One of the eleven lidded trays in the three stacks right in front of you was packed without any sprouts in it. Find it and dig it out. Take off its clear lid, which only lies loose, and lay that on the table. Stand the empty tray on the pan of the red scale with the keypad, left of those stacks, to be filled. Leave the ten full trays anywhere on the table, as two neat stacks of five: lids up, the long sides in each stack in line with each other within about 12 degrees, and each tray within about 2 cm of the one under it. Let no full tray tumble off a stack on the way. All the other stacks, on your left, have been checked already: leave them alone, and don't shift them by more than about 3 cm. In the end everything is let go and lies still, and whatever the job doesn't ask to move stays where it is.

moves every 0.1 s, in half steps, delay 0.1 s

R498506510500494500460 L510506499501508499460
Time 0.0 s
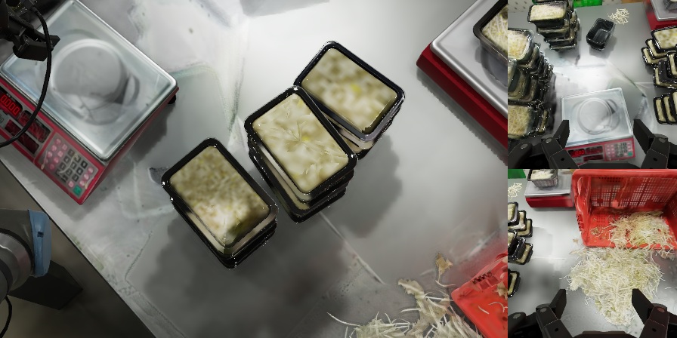C575 R558773228536587534568501427087 L416773381534587535567504425088

R495512521501486499460 L521514499501516499460
R491530551503470497460 L551532495503536494460
R486544572504458496463 L572544494503552492463
R481560599504444496478 L596560490503568489478
R477566611506438497487 L608566490503574489488
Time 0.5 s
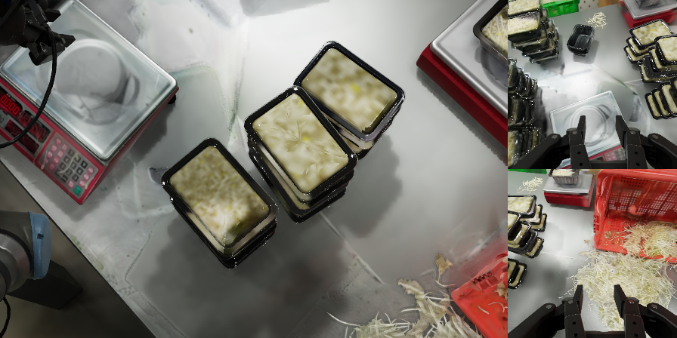C575 R556781240528585544584500446034 L428780380547585524541503409033

R474574623506436497500 L619576488502576487500
R472578627507436499500 L622578488499576487500
R471580631507438499500 L625580488499574487500
R472582632507438499500 L626580487497574489500
R472582632507442499500 L626578487497570489500
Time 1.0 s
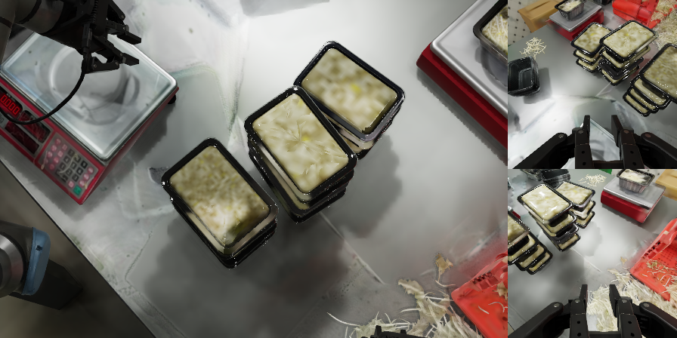C575 R550798269503582557600501494033 L455798377560579491483502402033

R471582634507442499500 L625578488496568490500
R471580634507446502500 L625578488494564491500
R471580634507446502500 L625580488493564493500
R472582632506450503500 L622582485493560493500
R471582631506450500500 L619584482493558493500
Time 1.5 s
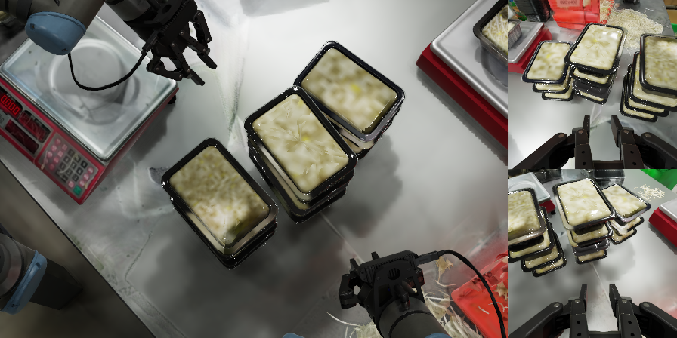C575 R543817299477579556593501537033 L484816374552574457436500423033

R473576613504460501500 L602578479493546496500
R473570596504468501500 L587572480494538497500
R479552562501482501500 L554554484496522499500
R485538542500490500500 L534540486499512499500
R494516517 L511518492
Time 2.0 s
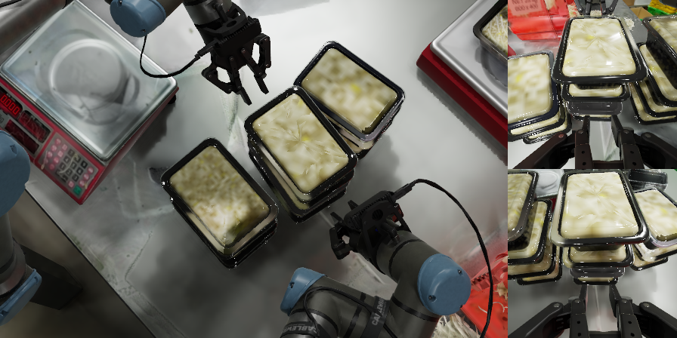C575 R538831318464578551582501557033 L501831370540571442418500443033

R497508508 L507508496
hold
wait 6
R499510504 L501510496
R494522508 L506520492
R484538521 L513538476
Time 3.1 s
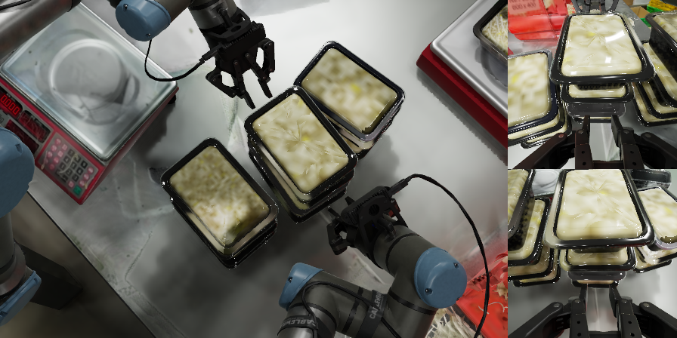C575 R537834320464578551582500557033 L502833369540571442418500443033

R477548531 L520548466
R474538536 L522540459
R474522534 L522522462
R483492522 L515494475
R491474514 L509476486
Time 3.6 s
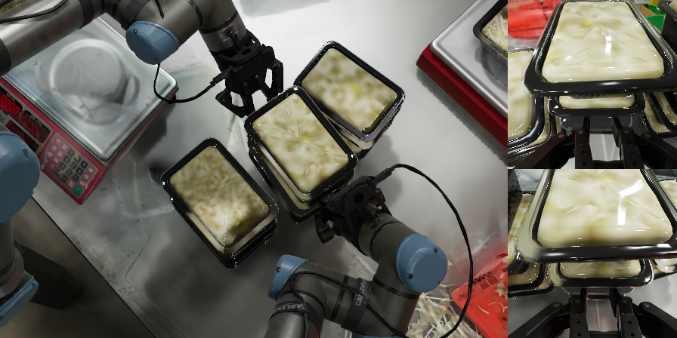C575 R532841327464578551582501557033 L507840361540571442418500443033

R503450506503496500500 L500450497500496500500
R506434509503490500500 L497434497500492500500
R518412522503480500500 L499414501499482499500
R526400533500476500500 L501402507499476499500
R536406546501476501500 L514408520500476497500
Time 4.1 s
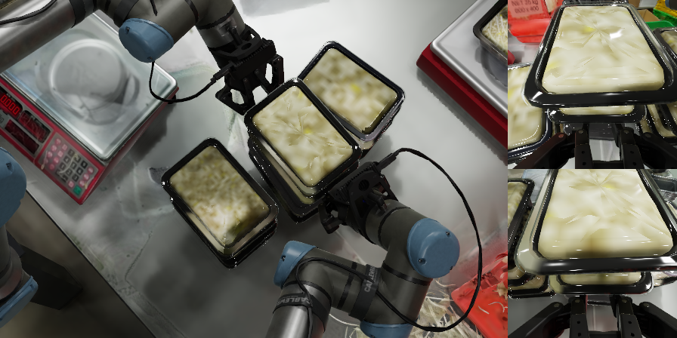C575 R535826330459578548576500565033 L507825361545571446424499435033

R539426552501482501500 L522424529501480499500
R555446574501484501500 L544444554501484499500
R568454590500486500500 L557452573500486500500
R575474603500486500500 L566472586500488500500
R573486602503486500500 L565488585500488500500
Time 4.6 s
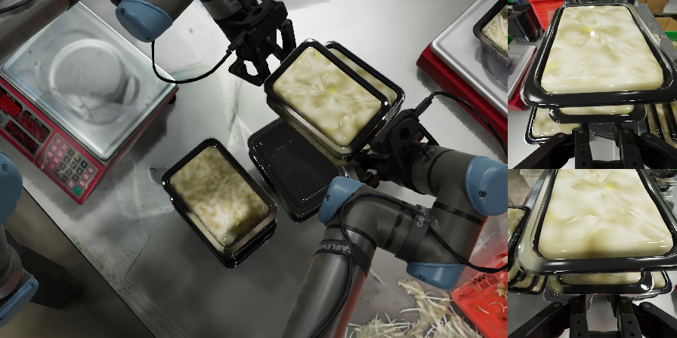C575 R548813347454578542567501574033 L516812374552571453433500426033

R564512589501488501500 L555514572500488500500
R553526574501490501500 L549528559499490499500
R530534546500494500500 L528534534499494499500
R517528526 L518528519
R503516509 L506516503
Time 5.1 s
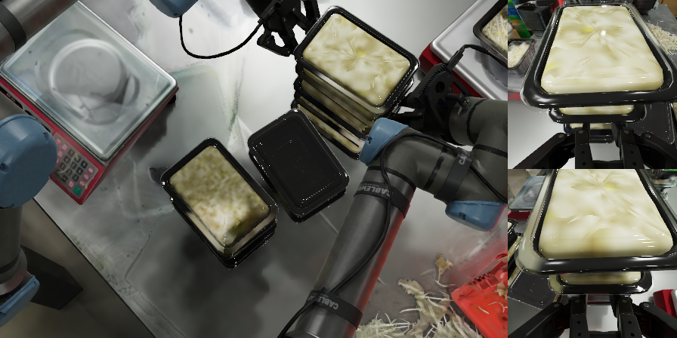C575 R559819361451578539562500578033 L526817386556571456438500422033

R500504506 L504508501
R500496503
R499496501
R499496501
hold
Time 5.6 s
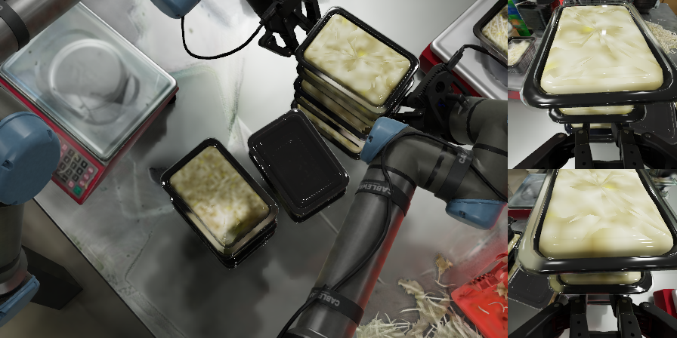C575 R560820362451578539562500578033 L526819387556571456438500421033

R497496503
R497496503
R497504503 L500504497
R497512500 L500512497
R497520500 L500522497
R497524500 L500526497
R496522501 L500524497
R496522501 L500522497
R497512503 L500514497
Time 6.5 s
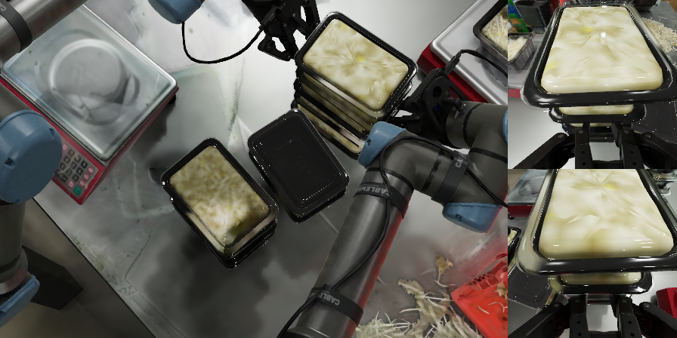C575 R559825362451578539562500578033 L526824387556571456438500422033

R499504501 L500508497
hold
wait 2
R511498492 L489500508
R523498481 L476500518
R537496467499498499500 L457500528
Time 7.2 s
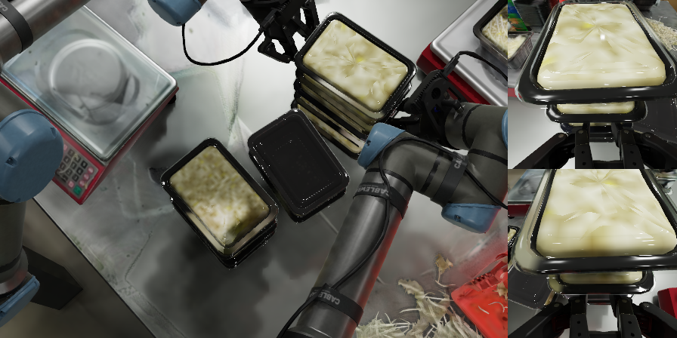C575 R561825361451578539562500578033 L524825388555570456438500422033

R539492460496498496500 L449498530
R518494449488500484500 L436524512501504499500
R495500443481504474500 L432548493501508496500
R456528420479514476500 L434576466503514494500
R434550403485524481500 L441586457503516492500
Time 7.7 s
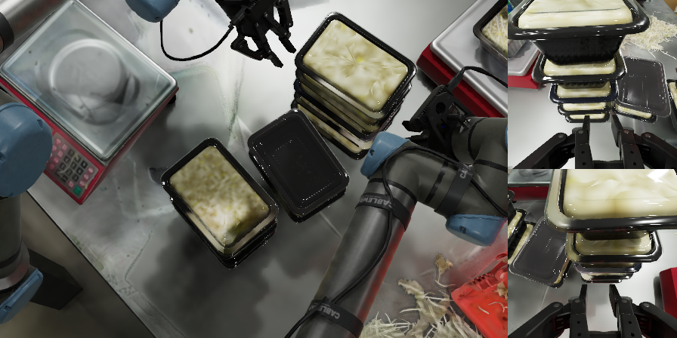C575 R563827349462587531564501577033 L511833388555570454435501424033

R418572387503534500500 L458578454503516492500
R421578390517536514500 L471562461502516493500
R427594396529532525500 L482554462502514493500
R432600401531526523500 L482564459502516493500
R440604424527516519500 L488572453500514494500
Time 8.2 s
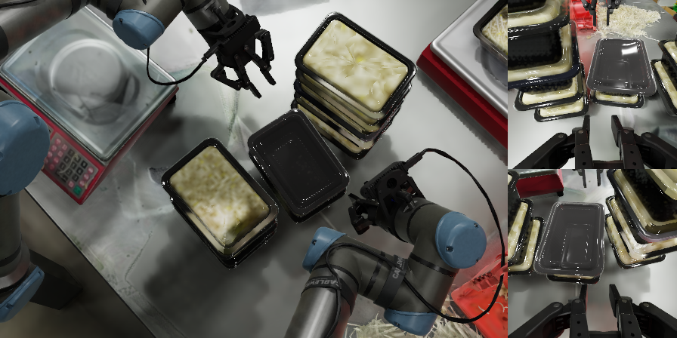C575 R545847324464579550581500559033 L504849378553567448426506433033

R446598447521510516500 L492576452501512496500
R464574482511504509500 L501564460500506497500
R477554497506502503500 L503548472
R490522507 L504522490
R496512501 L501510496
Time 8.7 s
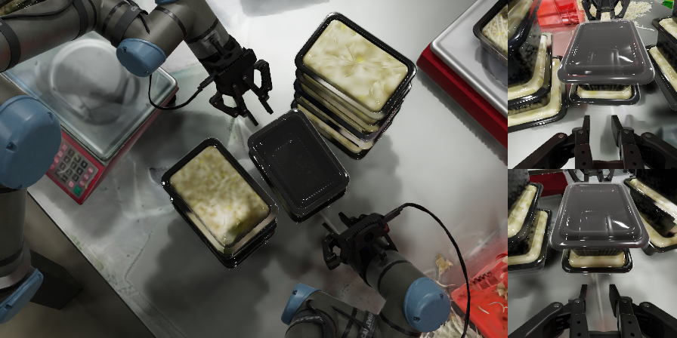C575 R537863319461571559583500555033 L503862370551566445423508437033

hold
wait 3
R497512506 L503510494
R493524510 L507522490
R483540525 L516538473
R477546536 L523548464
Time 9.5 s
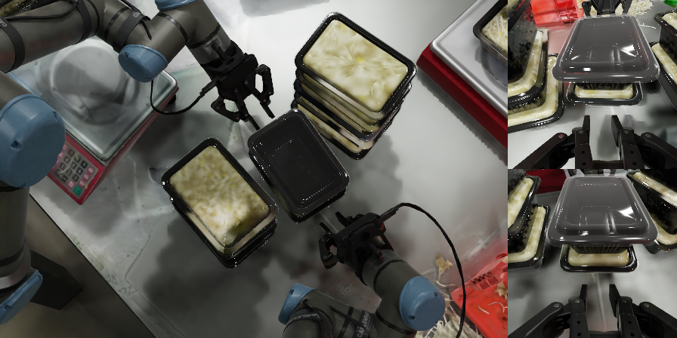C575 R536867320461571559583500555033 L505866369551566445423508437033

R475532541 L525534459
R477512536 L523516464
R485482522 L513484479
R493466510 L506468489
R501440496501494501500 L493442487500494500500
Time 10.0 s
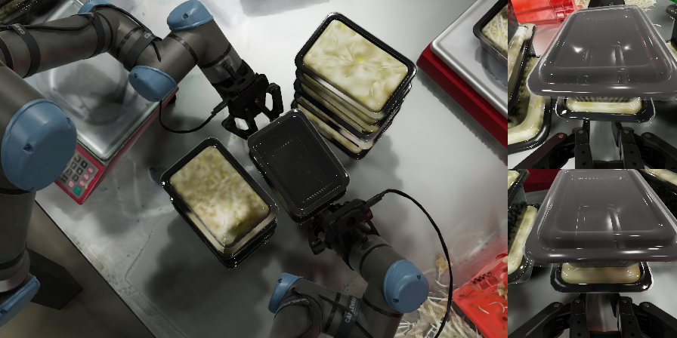C575 R531869327461571559583500555033 L509868362551566445423508437033

R504426490501488501500 L490428479501488499500
R509396486501484501500 L489396469500484500500
R512374486500484500500 L495374469500486500500
R511350489501490499500 L500352475500492500500
R509344492501494499500 L505350482
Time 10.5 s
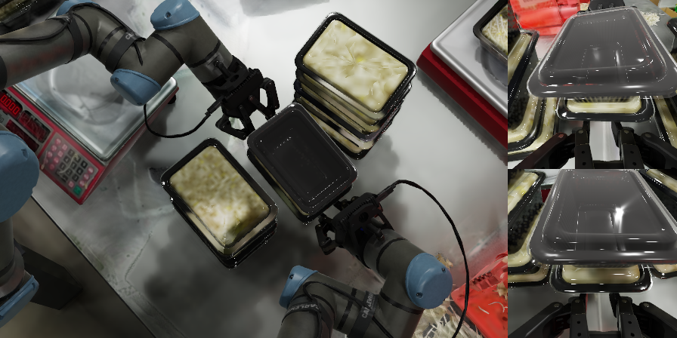C575 R533846324455571554578501563033 L507845356556566450429507430033

R504340493 L506344489
R500340494 L502344490
R487350490 L490354487
R478362488 L480364486
R459392484 L461392480501498499500
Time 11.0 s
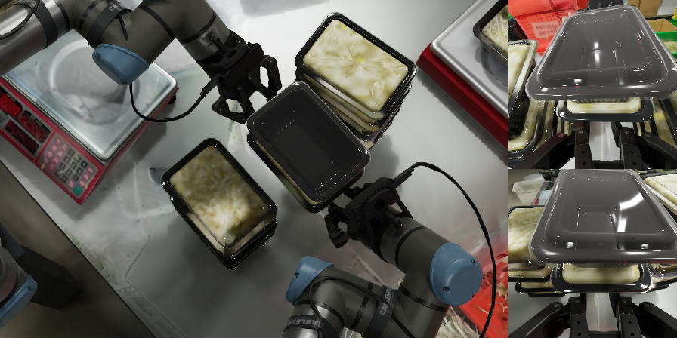C575 R533813321455571554577500564033 L506812354556566450429507430033

R448412481501496501500 L448414475
R418438468 L417440460501496499500
R397450457501494501500 L395452452500496500500
R385466450501498499500 L385468447
R389474449501500499500 L393476447500502500500
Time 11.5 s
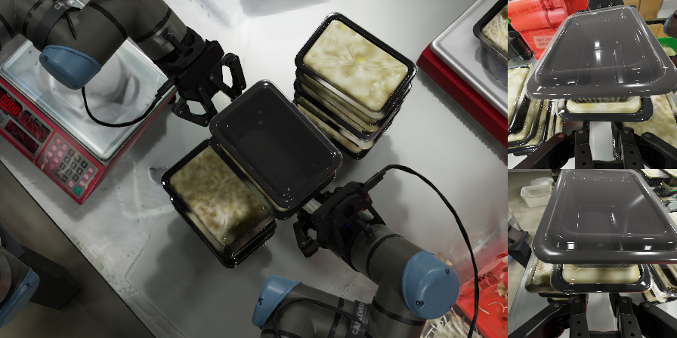C575 R515798314454571553576500565033 L488797345557566452431508428033

R402500453 L407502453
R414518460 L417520458
R445530478 L445534472500498500500
R468526487 L468530484
R489514497 L490518493
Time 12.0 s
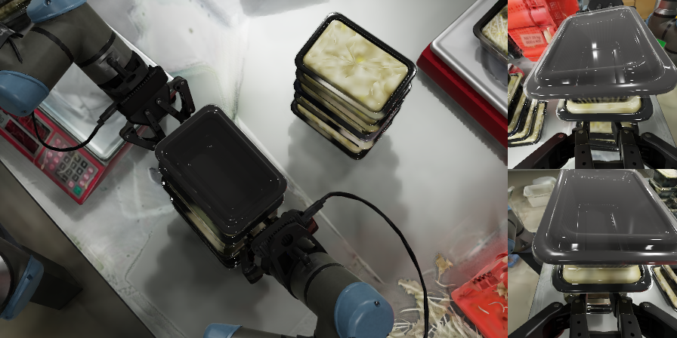C575 R499802306455571553576500565033 L472801338557567452431508428033

R493504498 L496506496
R499496501
R497496500
R497496500
R497496500
R499496501
R499496501
R497502500 L499506499
R496510499 L499514499
R494520500 L499522499
R494526500 L499526499501502499500
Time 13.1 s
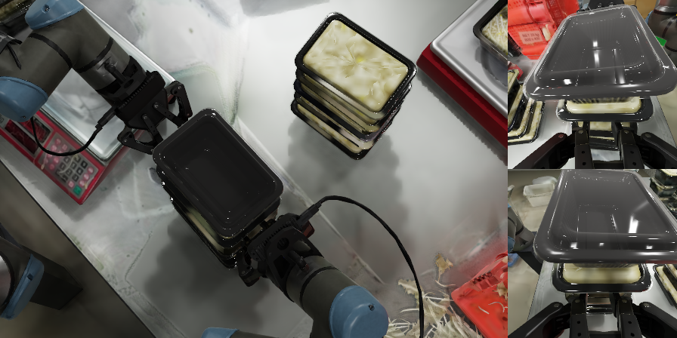C575 R498805305455571554576500565033 L471804337557567452431508428033

R496524501 L499526499
R497520500 L499524499
R497512500 L500514500
R497504500 L500506500
hold
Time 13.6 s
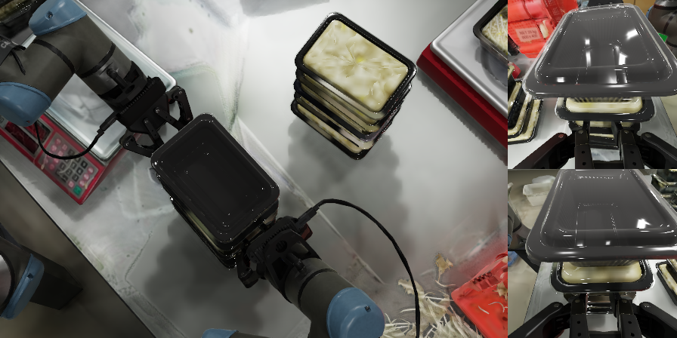C575 R497809305454571554576500565033 L471808337557566452430508429033

hold
hold
R509498489 L489500511
R519500476 L478500524
R532488461500502500500 L467488540501500501500
R536480454499502499500 L462478547503500503500
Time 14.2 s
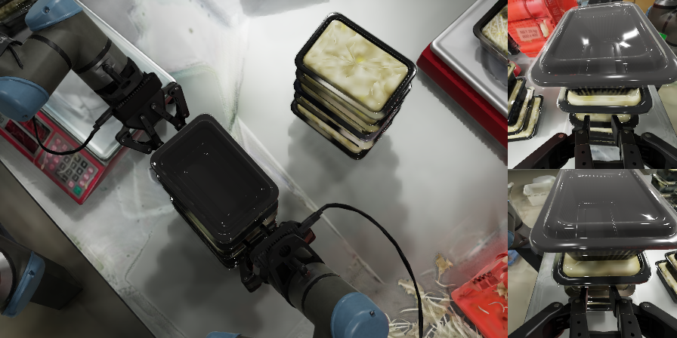C575 R500809302454571554576500565033 L468808341557566452430508429033

R538436447489500491500 L460436553511500514500
R536402445480498483500 L460402553517502523500
R528364457469498471500 L468370545528502537500
R519360465461498465500 L475364535535502544500
R504382496458498463500 L494390506540502547500
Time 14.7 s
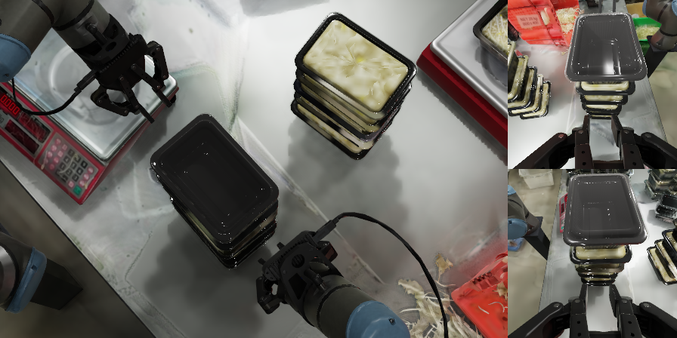C575 R507787291466586539576500565033 L460786352541584463428505431033

R498412516460498464500 L506418486539504546500
R489462538465498470500 L518466466533504540500
R487486544469498474500 L520488464529502533500
R488520534482498484500 L516520471517502520500
R494528520492498491500 L509528483510500510500
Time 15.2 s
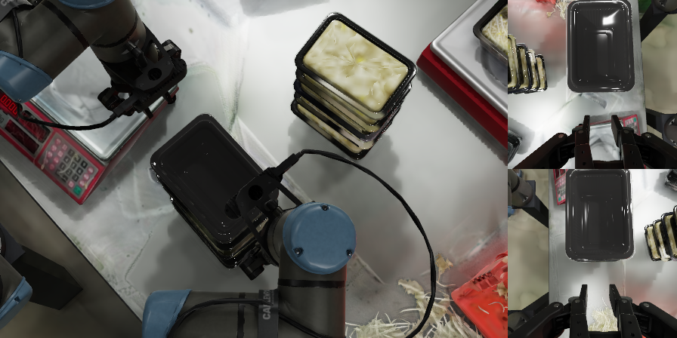C575 R505777298488598514575500566033 L463777346513598486425500433033

R499524504 L503524497
R499508501 L500510497
R500502500
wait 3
R499512501 L501512499
R497522503 L503524497
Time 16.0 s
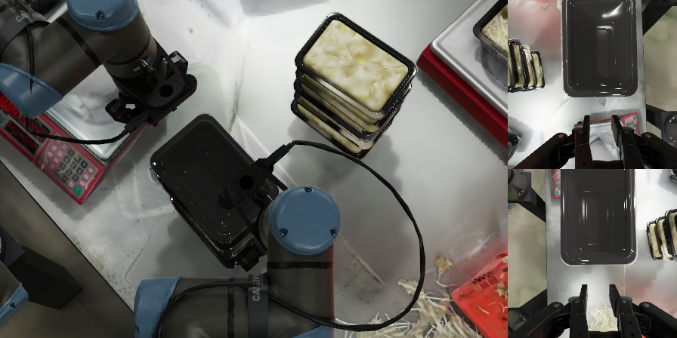C575 R505780298488598513574500567033 L463780345512598487426500433033

R493538507 L504540493
R490546513 L506546489
R486538517 L512538483
R483526520 L514526480
R484510518 L514510483
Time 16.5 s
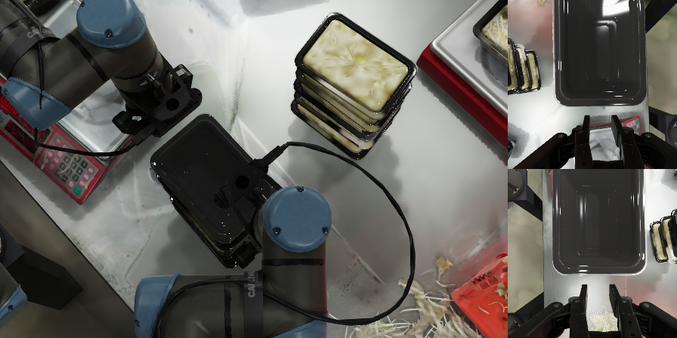C575 R503788301488598513574500567033 L465788342512598487426500433033

R487506515 L511508489
R493500507 L507502496
R493498504 L506500494
R493498504 L506500494
R493498504 L504500493
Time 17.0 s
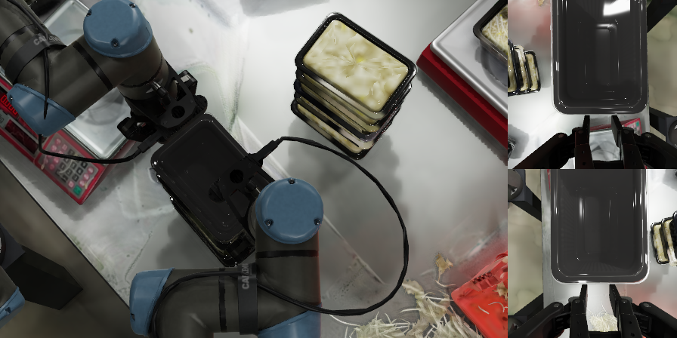C575 R502789302489599513575500566033 L466789342511599488426500433033

R493498504 L506500494
R493498504 L506500494
R493498504 L506500494
R493498504 L504500493
R493488504 L503490494
R494478503 L503480494
R494466503 L503468494
R493462501 L501466496
R479464490 L488468484
R464468477 L472472471
R437472452 L444474448
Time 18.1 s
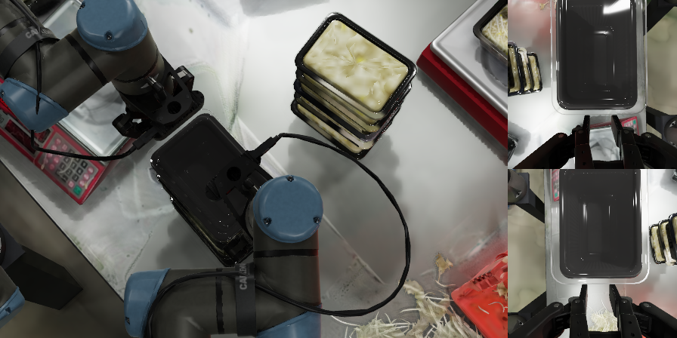C575 R499782300489599513575500567033 L463782340511599488426500433033

R420472438 L428474434
R402478422 L411480419
R398484418 L407486418
R405502422500502500500 L414504422499502499500
R418516432 L426516432499504499500
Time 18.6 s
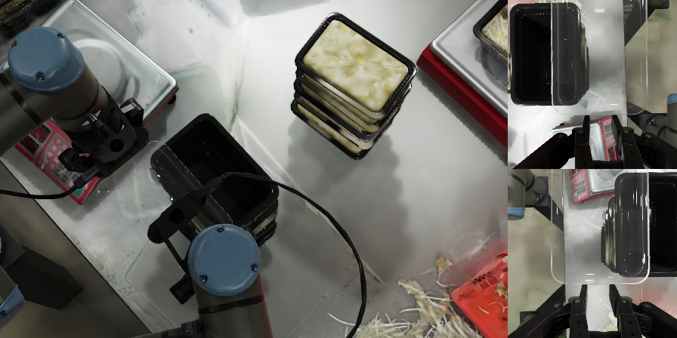C575 R479778284489598513575500566033 L444778323511599488425500433033

R439542448 L447542448
R451556461501502501500 L460556458
R469582477 L476584473
R479596484 L482598478
R489616494500498500500 L492620489
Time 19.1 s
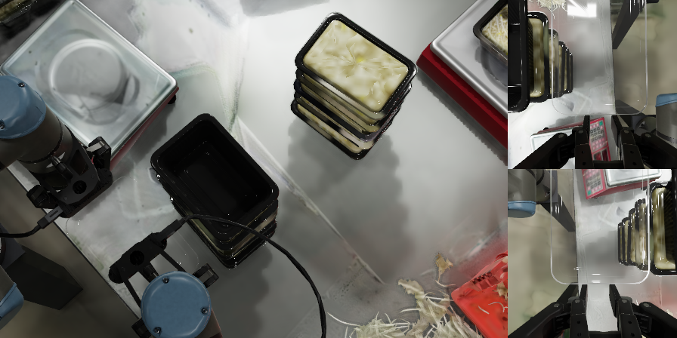C575 R469794275489599513576500565033 L435793315511599487425500434033

R496624499 L496628493
R500632503 L501634499500498500500
R503632503501498501500 L501634499
R503632503 L503634500
R503634503 L503636500
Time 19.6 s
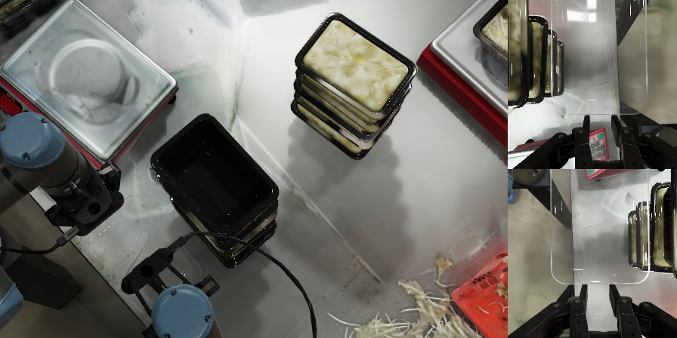C575 R470823275489599513575500566033 L434823314511599488425500434033

R504634504500498500500 L503634500500498500500
R504634504 L503636500
R506634506500496500500 L503636500499496501500
R504634504 L503636500
R503622506 L503624500
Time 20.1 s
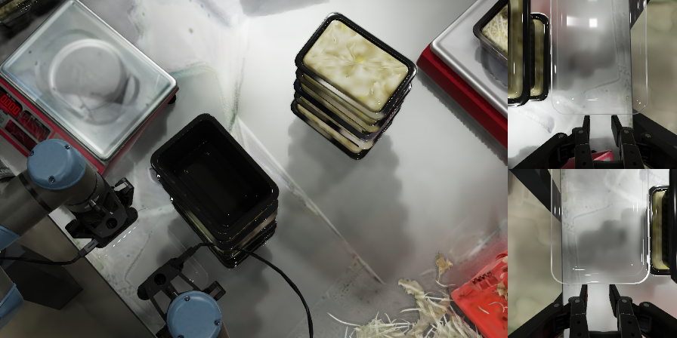C575 R471854276489599513574500568033 L435854315511599488426500432033

R501610504500498500500 L501612499
R501582504 L501584499499498499500
R499562504 L501562496
R499538504 L503538497
R497530503 L503530497
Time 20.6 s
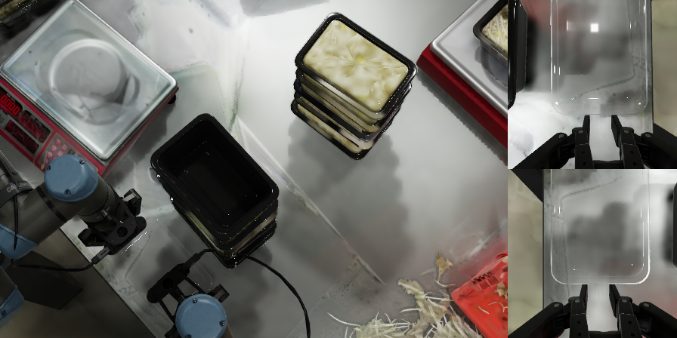C575 R471873276489599512573500568033 L435873314512599488427500432033

R496512504 L503516497
R496504504 L501508496
R496498504
R496498504
R496496504
R496496504
R496496504
R496496504
R501496499 L496500504
R507496493 L490500510
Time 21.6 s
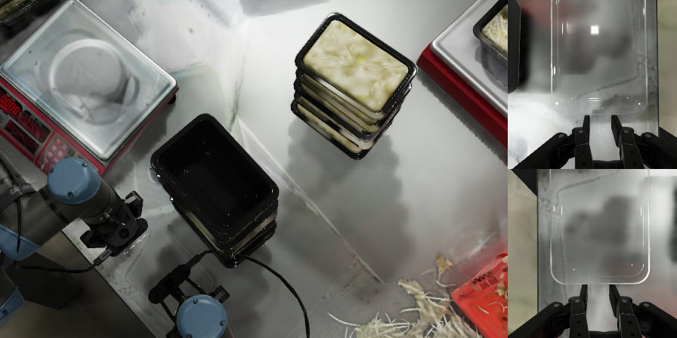C575 R471875276489599512573500568033 L435875314512599487427500431033

R509494489 L486490514
R509494489 L487480513500498500500
R504490493 L488446517499488501500
R504488496 L488420520497478503500
R503488497 L490382527496460504500
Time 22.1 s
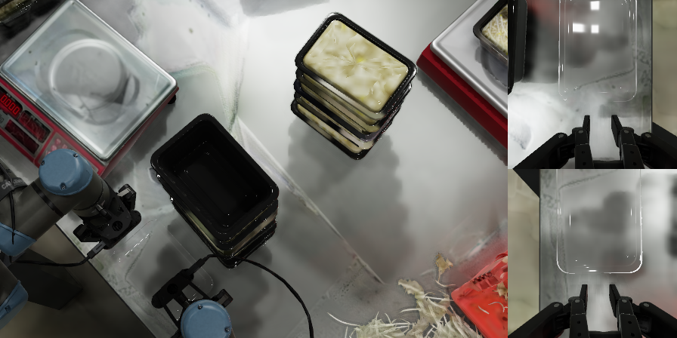C575 R473874274489599513573500568033 L432866318512598487432498427033

R501488499 L490366530496450504500
R500488500 L494348534494442506500
R500488500 L497350534494442506500
R500490500 L505348537494442506500
R500490500 L511350537494444506500
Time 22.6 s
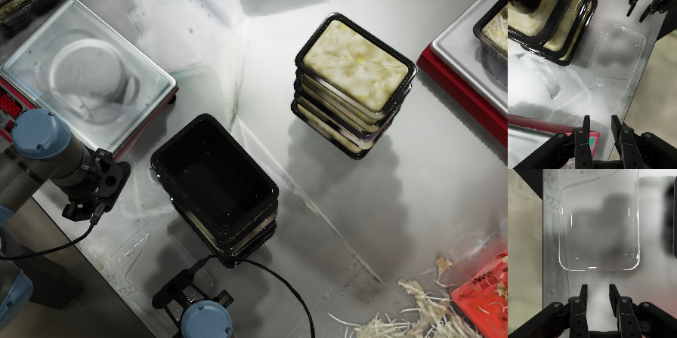C575 R473871273489599513573500568033 L431834325513598488469493405033

R500490500 L519350537493446504500
R500488500 L526352536491446506500
R500486500 L539354535490446504500
R501484501 L549358533490446504500
R501484501 L567366532490442501500
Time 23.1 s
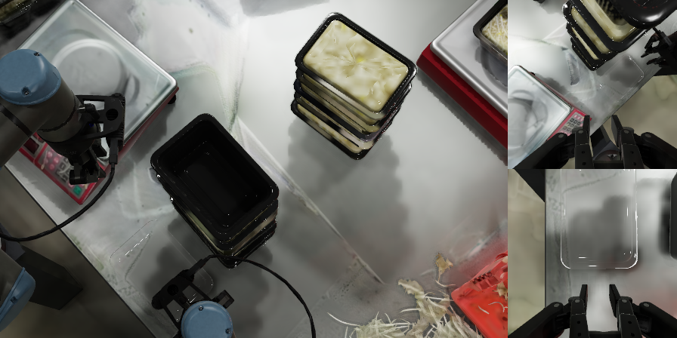C575 R474869273489599513573500568033 L438800333515598487512486402033

R500482500 L583374531490440501500
R500478500 L601394527489436500500
R500476500 L613410524490436498500
R500476500 L606448517492446497500
R501476499 L593472513494456497500
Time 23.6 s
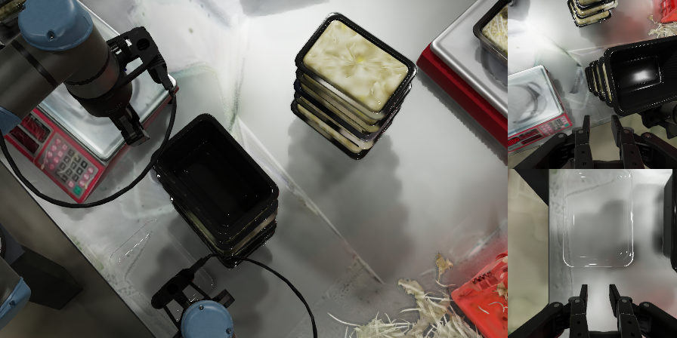C575 R474865273489599513573500568033 L460776339521597489556479420033

R500478500 L559504504496474499500
R500482500 L540516501497484500500
R499490501 L516516499
R500494500 L508508500
hold
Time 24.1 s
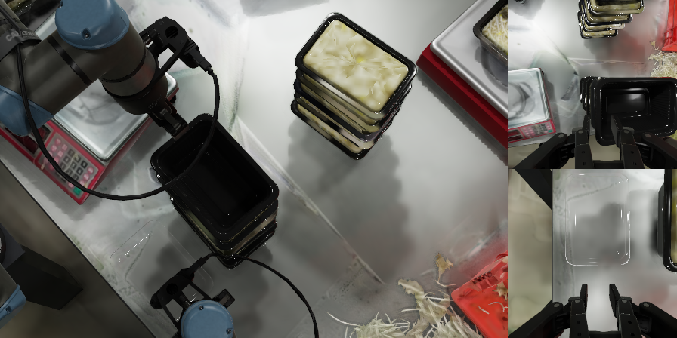C575 R474862273489599513573500568033 L468778339523597490566477428033

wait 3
L501514499
L504528496
L507552490
L510562487
L509558489
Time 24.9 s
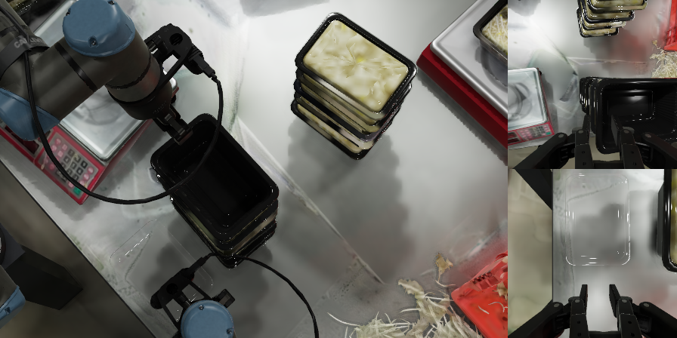C575 R474861273489599513573500568033 L470786338523597489566477428033

L506544492
L501522496501500499467
L500510497501500499467
L500500500500500500468
L500500500500500500484
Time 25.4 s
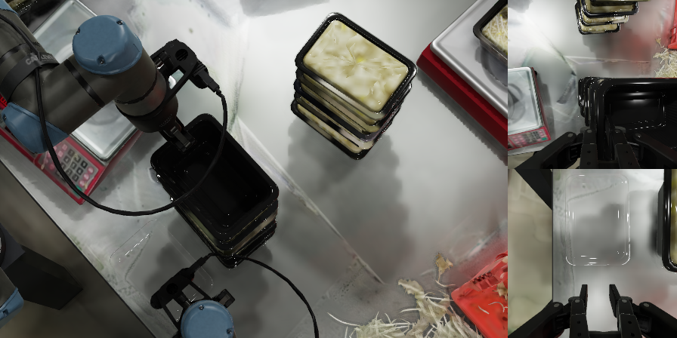C575 R474861273489599513573500568033 L470791337523597490565477428011

L499500501500500500489
L497500500500500500489
L497486500500500500489
L499476499
L486466517
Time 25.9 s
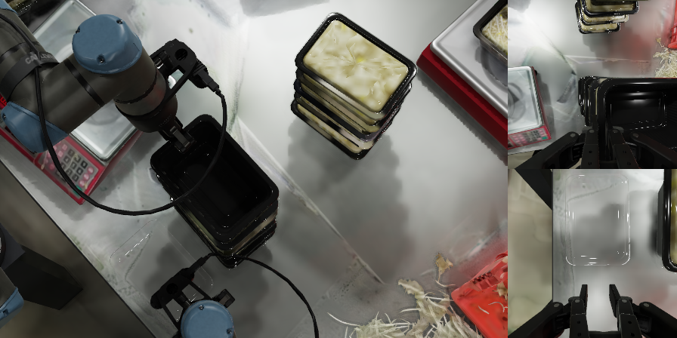C575 R474861273489599513573500568033 L470789337523597490565477428011

L470466532
L438466563
L419468581500498500490
L399478600
L394486606500496500490
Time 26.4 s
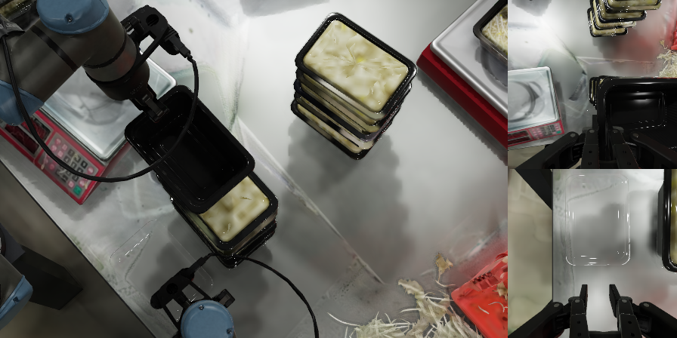C575 R474861273489599513573500568033 L456783351523597490566477429011

L391510603500494500490
L394530597500492500490
L402566586500492500490
L408588581501492499490
L417610572500492500490
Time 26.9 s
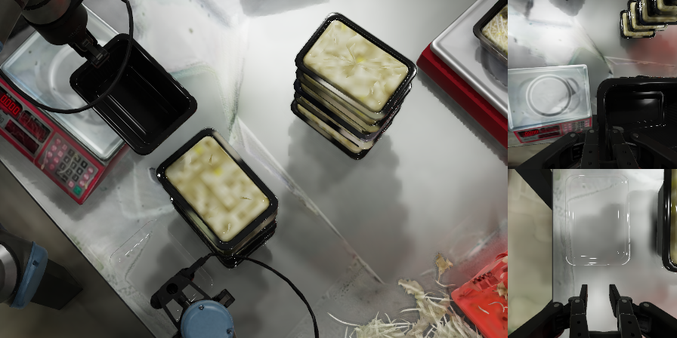C575 R474861273489599513573500568033 L433792373524597491570477432011

L421614568500492500490
L424616568500494500490
L424618571
L424618574500496500490
L424616574
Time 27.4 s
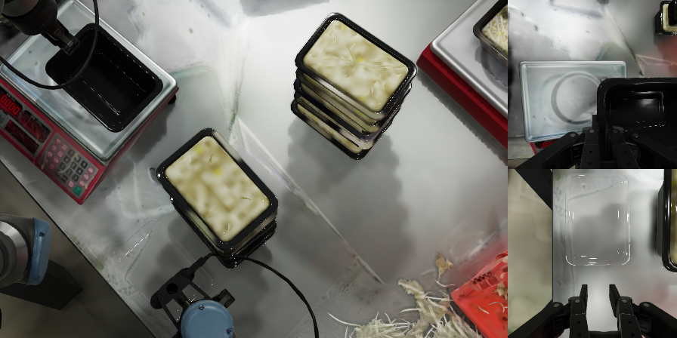C575 R474861273489599513573500568033 L415818389524597492573477435011

L431606567
L438596560500498500490
L458574540
L474558525
L491540508
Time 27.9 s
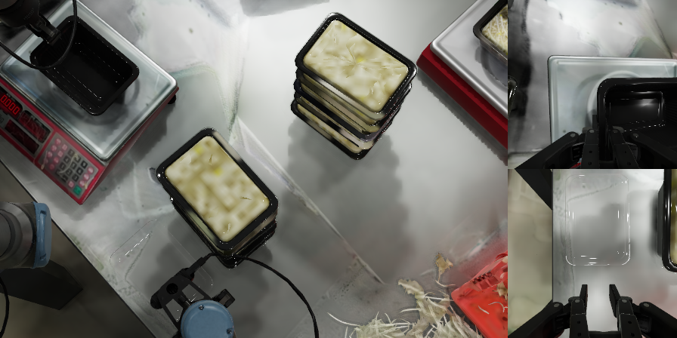C575 R474861273489599513573500568033 L403838401525597493574477437011

L496534504
L497520500
L497510500
hold
hold
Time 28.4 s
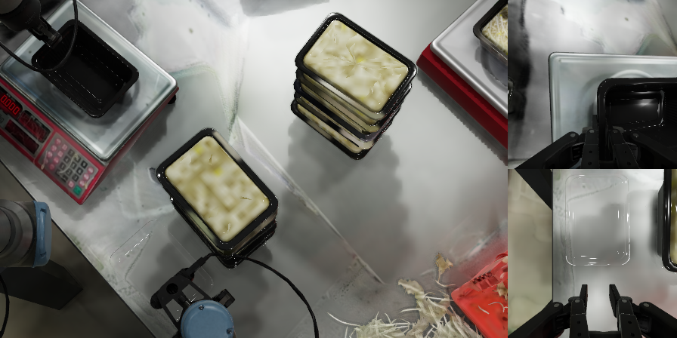C575 R474861273489599513573500568033 L403842401525597493574477437011

hold
L500500500500500500522
L500500500500500500522
L500500500500500500522
L500500500500500500512
L497486500
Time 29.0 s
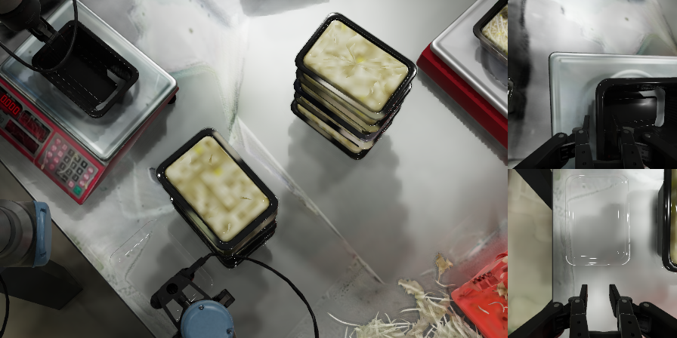C575 R474861273489599513573500568033 L403842401525597493574477437033

L494474503
L489448503
L489432503
L490420501
L494420500
